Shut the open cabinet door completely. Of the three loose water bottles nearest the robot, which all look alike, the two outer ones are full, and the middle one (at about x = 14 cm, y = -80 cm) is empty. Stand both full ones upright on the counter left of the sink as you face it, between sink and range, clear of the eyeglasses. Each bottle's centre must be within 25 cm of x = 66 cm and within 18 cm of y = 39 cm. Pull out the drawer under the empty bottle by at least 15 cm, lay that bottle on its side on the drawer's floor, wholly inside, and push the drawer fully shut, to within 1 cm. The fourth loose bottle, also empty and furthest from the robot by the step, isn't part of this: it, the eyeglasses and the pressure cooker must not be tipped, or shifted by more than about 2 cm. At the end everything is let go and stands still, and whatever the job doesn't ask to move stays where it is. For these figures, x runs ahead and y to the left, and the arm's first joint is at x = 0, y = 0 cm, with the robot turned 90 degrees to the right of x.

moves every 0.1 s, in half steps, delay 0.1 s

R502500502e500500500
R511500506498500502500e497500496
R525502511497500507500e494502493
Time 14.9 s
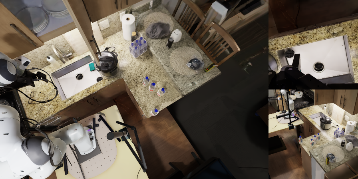C573 R344708324510599495405508470088e396635223

R541502520496500509500e489502488
R559504527497498515500e482502483
R572504532498498519500e477504478
R585504536499498525500e472506475
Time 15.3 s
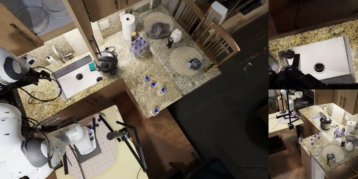C573 R350708327507599493405505470088e394635223

R595502536501498526500e467506470
R605500534506498529500e461508467
R615498532512498528500e452510467
R624496530516498529500e445510468
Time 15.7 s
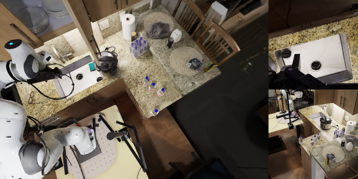C573 R365709333495599491405492470088e390636221

R634496526522498526500e439512472
R641494520528498525500e432512477
R646494515531500520500e429512484
R650494506534500518500e425514491
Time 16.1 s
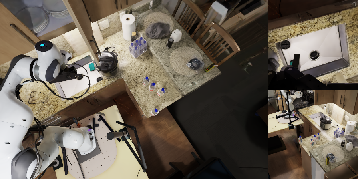C573 R387709337481598499407482469088e383636219

R653492499537502513500e422514499
R655490491540502508500e422514508
R654490483541504502500e423514514
R650490474540506496500e424514519
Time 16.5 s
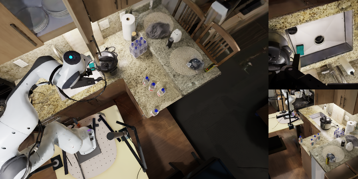C573 R411708337473595516408479468088e374637221

R642488467537506492500e429514525
R633488461536506489500e433514530
R622488459534506485500e439514533
R610490459529506484500e446514534
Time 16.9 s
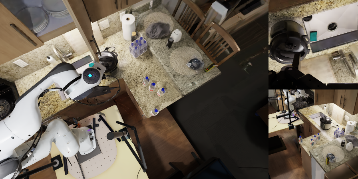C573 R434706332475591533406486468088e367638225

R596490460525506483500e451512532
R579492466521506483500e459512529
R560492474518504486500e464510524
R537494482512504489500e471510518
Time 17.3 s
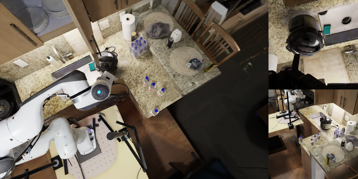C573 R448705325481588544405494470088e362639229

R519494492508502490500e476508511
R508496500507500493500
R503496504505500493500
R503496504505500493500
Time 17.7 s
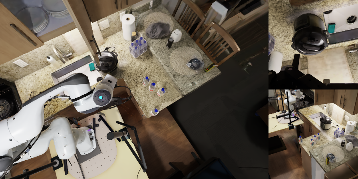C573 R452705323483587546404497471088e360640230

R503496504505500495500
R505496503505500495500
R502498502
hold
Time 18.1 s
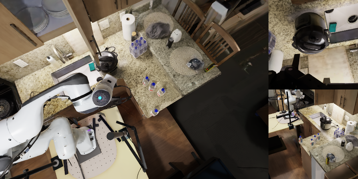C573 R452705324484587547404499471088e360640231

hold
R504500522505492503460
R509498545508482509460
R515500573513472514460
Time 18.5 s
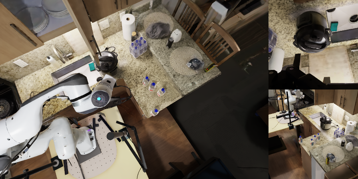C573 R452705324485586549405501470081e359640231

R522500596516464517460
R523500591512466518460
R526500597513464522460
R527498601513460524460
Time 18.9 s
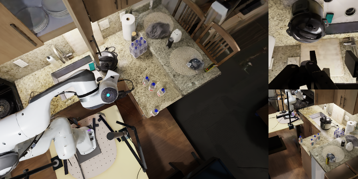C573 R453705334476582553410501457042e369637235

R520496588513464522463
R523496591513462524473
R523496595513460524482
R519494584513464522492
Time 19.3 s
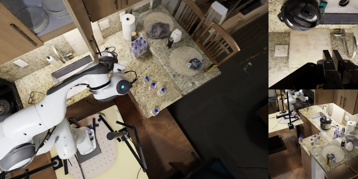C573 R455705346462576554417499444004e385634242

R522496589513462522500
R523498593513458524500
R521498583510462520500
R524502589513460522500
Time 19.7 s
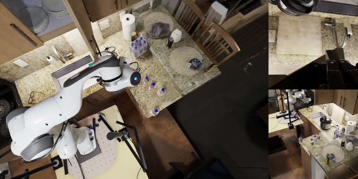C573 R457704358449568552428498431000e400635250

R523504595513458522500
R519504584510462520500
R511506592510462520500
R499508596508460521500
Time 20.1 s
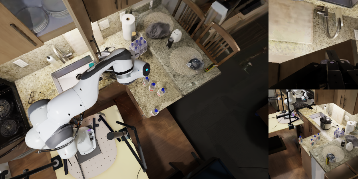C573 R459703369436560548440500420000e415640259

R492506591508462519500
R478508592506464519500
R467510588506464519500
R455512589504464520500
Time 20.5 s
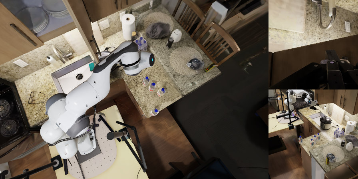C573 R457702381425552541452501412000e427648268

R465512568501472516500
R456514564499474515500
R449514559497476513500
R435512562497476513500
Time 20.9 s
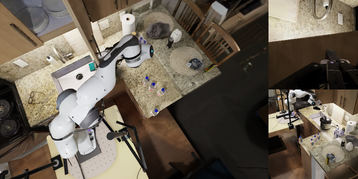C573 R450702392418545534463504407000e433656276

R443514552494480511500
R434516546492484512500
R426516538492488512500
R415516534492490512500
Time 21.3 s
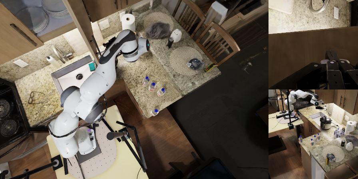C573 R441702400413541529470505405000e435660282

R430516527491492508500
R425520511489500506500
R418524500489508504500
R405524487488514502500
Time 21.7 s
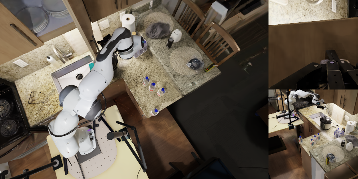C573 R431701404411536527473505404000e432660283

R416524478489514498500
R410522471491518496500
R397520466491520496500
R387522466491524498500
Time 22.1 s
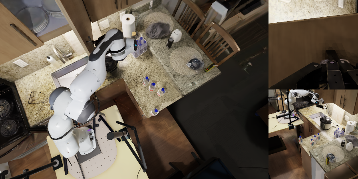C573 R421701404412535533465503406000e425652279

R403524467491520496500
R402524471491522496500
R404522479493524495500
R399520486493528497500
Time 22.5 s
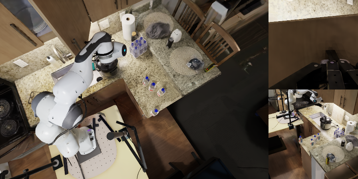C573 R407701403416535542455501411000e414643271

R417520484495524497500
R414518491495524497500
R412516498495526497500
R405514507495528497500
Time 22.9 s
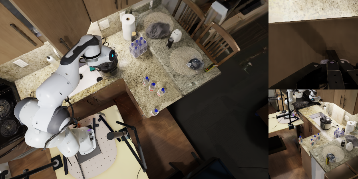C573 R395702404423535553444501417000e403638265

R419512504495522497500
R416508511495522497500
R416506519496524499500
R412504530496528501500
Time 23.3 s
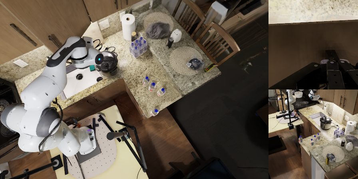C573 R384703406431536563433502426000e395636260

R425504523494522501500
R425504532494522501500
R424500540495522503500
R424500550497524505500
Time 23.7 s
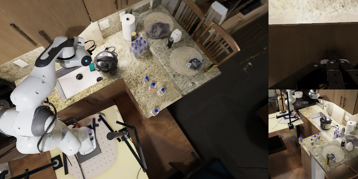C573 R373704411441538571424503435000e390636259

R424496558497524505500
R426496568499522506500
R432496577499520506500
R437498582499518506500
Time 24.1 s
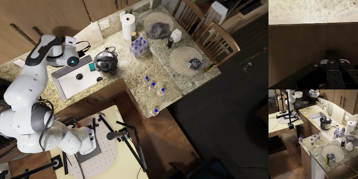C573 R364704415452539578415503447000e388636261

R443500583501514506500
R448502584501514506500
R461502569501508506500
R472504555501504506500
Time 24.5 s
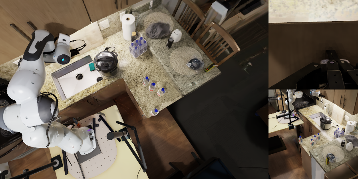C573 R358703422459539582411502455000e390638267

R482502542
R486502533
R500484508503498504540
R509468484502498502540
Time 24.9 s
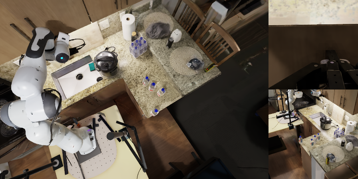C573 R357704425460538583410501456001e391640271

R526452456500498502540
R539436429500498502540
R529448433500496502540
R515468442498496502533
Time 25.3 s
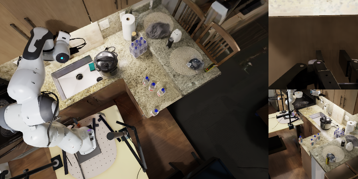C573 R361698423461537584409501457034e390638267

R501488457496494503524
R494502473496492503514
R494506483496492503506
R496504489496494503500
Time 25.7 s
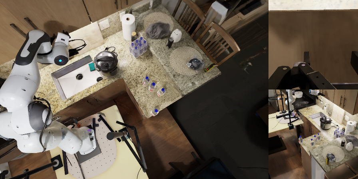C573 R362695418461537585409502458062e386636259

R496500493496494503500
R495496495
R495494495
R495496497
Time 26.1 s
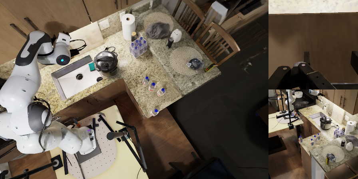C573 R362695417459538583411500455063e386636259

hold
hold
hold
hold
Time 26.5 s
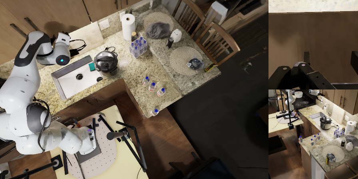C573 R362695416459538583411500455063e386636258

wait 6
R510504508500502502500e506502507
R541510522497506505500e517504521
R590522543492512510500e535510540
R650542565485520515500e558518564
R707566586480526520500e580528590
R760598596475532526500e600544612
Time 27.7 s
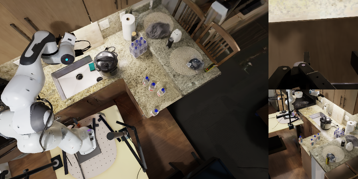C573 R375698419463541583408495461063e389636261

R702582579482524520500e582540593
R727612572477528519500e592554602
R758646556471532518500e599568606
R701612543477526515500e576556583
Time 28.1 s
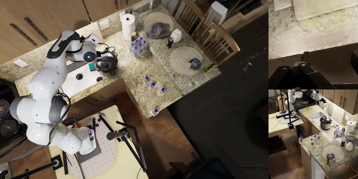C573 R410713427472549582404483477063e401641273

R746650523472532512500e587574588
R781688496463538510500e596592593
R715646495471530508500e576576572
R746682466464534505500e585594577
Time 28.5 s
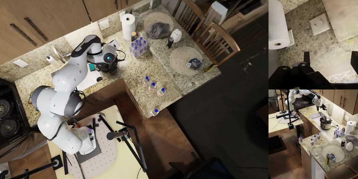C573 R448737426483563576403476498063e412650284

R662622483476524505500e558572556
R702656449467530501500e567590558
R731686410459536498500e573606559
R685648428467528499500e561588547
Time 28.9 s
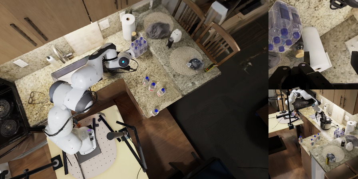C573 R478760417493576565404477517063e422660291

R698666400462530495500e564602546
R693664385460530492500e562608543
R642618418468522494500e545586532
R642616406468522492500e544590528
